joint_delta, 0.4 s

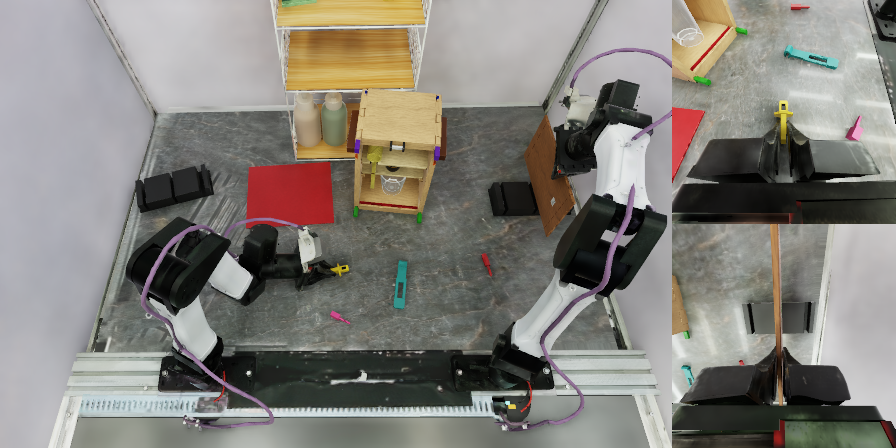R joints -24 107 99 -56 -10 -22, 397 -453 158, 48 0 -88, 1 -100 0, 6. L joints -28 100 17 55 48 23, 226 48 18, 18 -94 -30, -98 -19 0, 8. Camera -189 12 955, 50 2 -87, 0 -100 -3

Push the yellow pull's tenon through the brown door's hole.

R503443523387463588494 L500500500500500500492
